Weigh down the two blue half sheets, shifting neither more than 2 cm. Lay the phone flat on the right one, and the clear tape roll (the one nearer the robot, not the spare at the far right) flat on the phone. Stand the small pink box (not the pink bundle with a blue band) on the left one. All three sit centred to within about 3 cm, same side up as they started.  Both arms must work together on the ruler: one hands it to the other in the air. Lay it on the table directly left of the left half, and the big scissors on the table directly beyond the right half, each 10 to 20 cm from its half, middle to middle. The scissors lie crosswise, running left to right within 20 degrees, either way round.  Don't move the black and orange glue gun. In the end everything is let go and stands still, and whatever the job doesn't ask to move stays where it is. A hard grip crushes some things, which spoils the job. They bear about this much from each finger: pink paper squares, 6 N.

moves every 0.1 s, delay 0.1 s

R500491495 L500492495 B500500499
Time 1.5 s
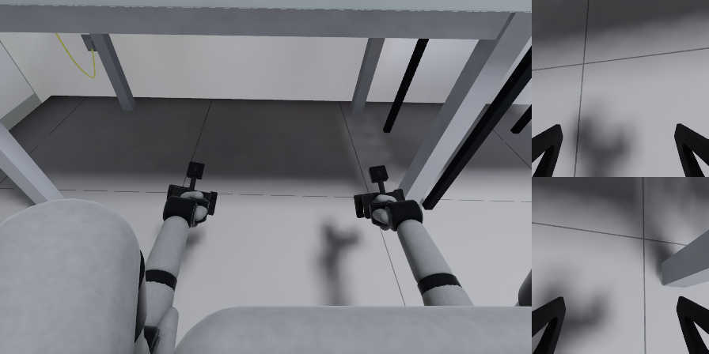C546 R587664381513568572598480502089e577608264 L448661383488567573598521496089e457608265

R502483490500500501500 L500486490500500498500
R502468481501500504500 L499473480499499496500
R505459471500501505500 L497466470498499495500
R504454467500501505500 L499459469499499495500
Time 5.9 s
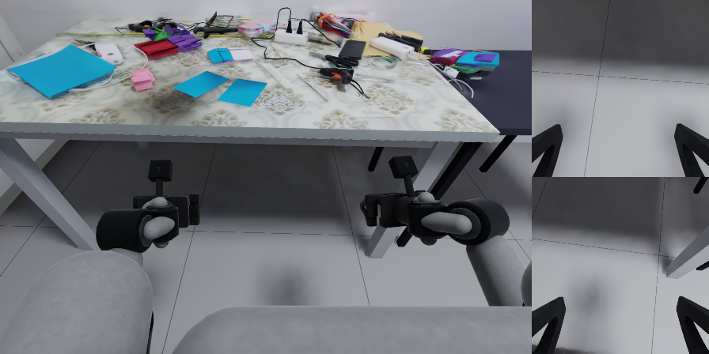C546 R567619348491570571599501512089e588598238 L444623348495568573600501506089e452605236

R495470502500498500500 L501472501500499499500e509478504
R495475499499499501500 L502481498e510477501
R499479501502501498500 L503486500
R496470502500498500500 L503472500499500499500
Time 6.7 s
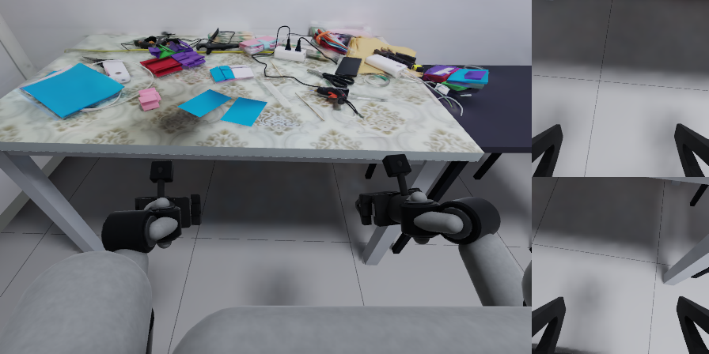C545 R564621348489572569599501515089e588598241 L446626350495569572600500507089e455605238

R491459507499497500500 L501464499499499500500
R493470501500498500500 L500472501e506473502
R498477501503501499500 L501484501
R488473499498499498500 L503472502499499499500
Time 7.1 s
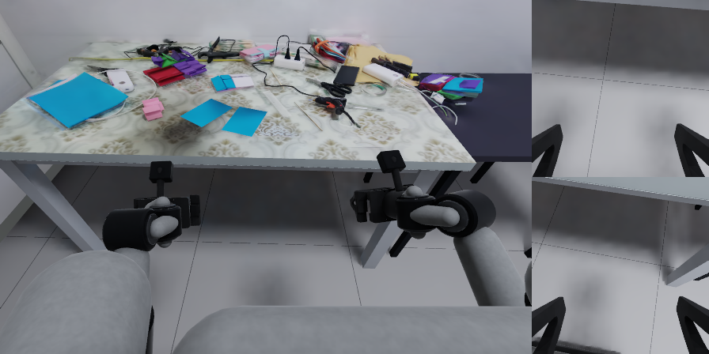C545 R561619351487572568598501518089e587598248 L445623350492569572599501510089e458604241

R476458505494495499500 L504457501496498498500
R484458511500498499500 L501463503
R481459514499497499500 L501456511498498499500
R470463511492494498500 L501455510492495499500e513481546
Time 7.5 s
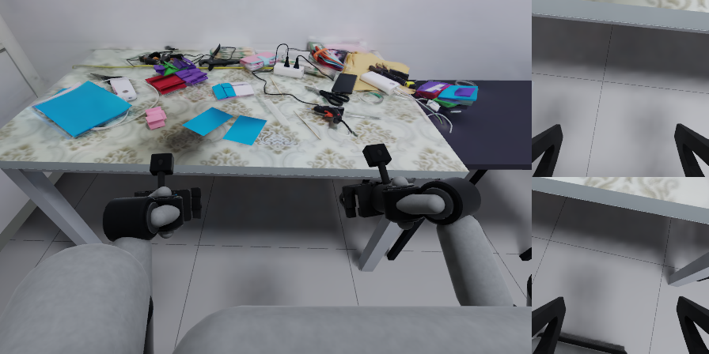C545 R551617351485577562597500523089e577602253 L446620352492575566599501511089e457606249

R468461519498493500500 L503453517494495499500
R487475511497498498500 L504473512497498498500
R492483506494500497500 L502485506494499498500
R486481507496497498500 L501482508495498499500
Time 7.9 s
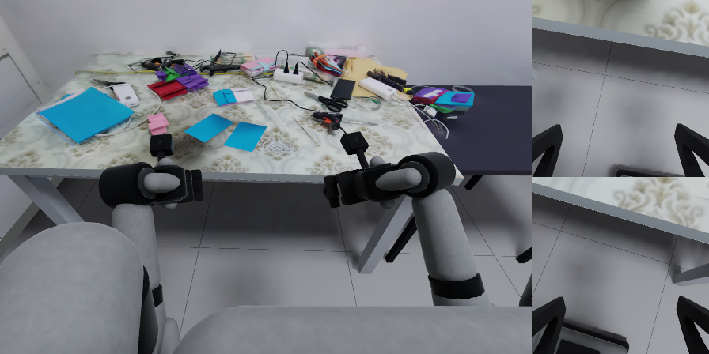C546 R545618353484580558596501527089e573604259 L448619355491578562599500515089e461607257

R489481506496498498500 L503481507495499499500
R491480508496499498500 L502480507496499499500
R494487505497499499500 L501487503494498500500
R490483506498498498500 L503483505494498499500
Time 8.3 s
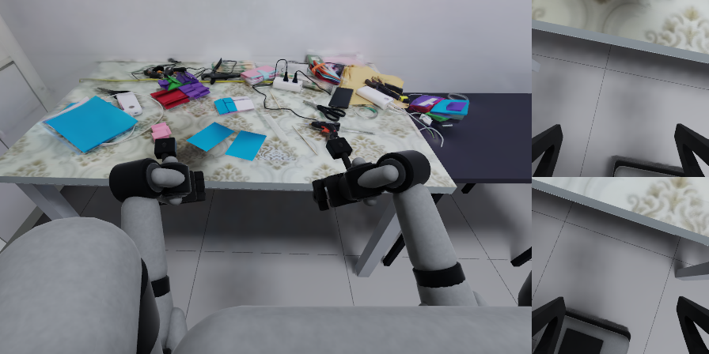C546 R539623355481583552595501533089e573602264 L448623356489581557598500520089e464606259

R489481507497498498500 L503481508496498499500
R492484506 L502484505495499499500
R499488505e496481500 L503491501496500499500
R502495501e495491498 L502496499
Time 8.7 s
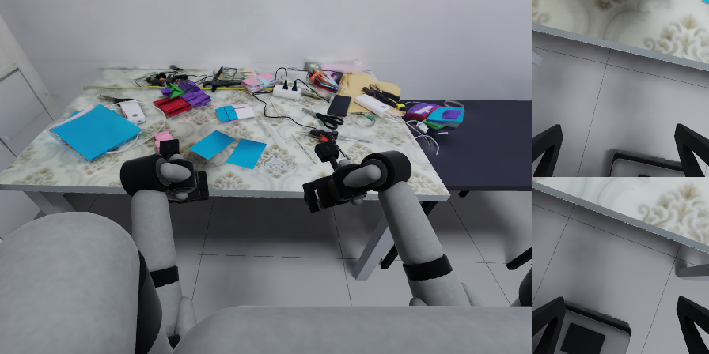C546 R537628352482585550594500534089e572604260 L448627352489583554598499521089e466608256

hold
L501502499
L501503498
L501503498
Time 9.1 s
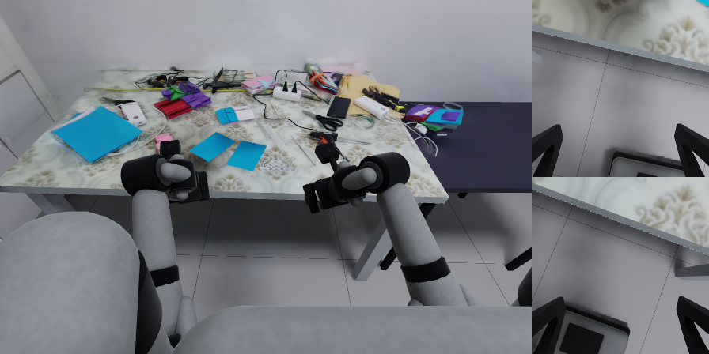C546 R538630359482585550594500533089e572605266 L450629360489584554598499521089e467608264

L501502499
hold
hold
hold
